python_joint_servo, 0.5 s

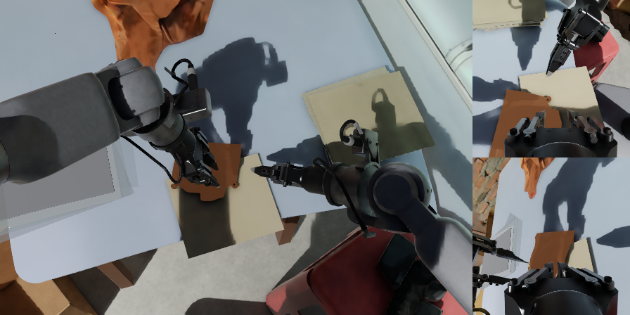R joints -12 38 -31 98 126 -41 18, 524 -27 78, 29 75 -60, 20 -66 -73, 7. L joints 118 71 -60 -85 -93 18 43, 502 47 92, -6 -40 -92, -97 -18 14, 34. Camera 137 -20 1106, 37 3 -93, 8 -100 0
right.servo_j([-0.206, 0.668, -0.541, 1.709, 2.201, -0.712, 0.317])
right.gripper.move(0.007)
left.servo_j([2.066, 1.239, -1.055, -1.490, -1.619, 0.319, 0.751])
left.gripper.move(0.034)

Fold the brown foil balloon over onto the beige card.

right.servo_j([-0.070, 0.881, -0.725, 1.417, 2.116, -0.683, 0.193])
left.servo_j([2.066, 1.241, -1.056, -1.490, -1.619, 0.320, 0.751])
left.gripper.move(0.035)
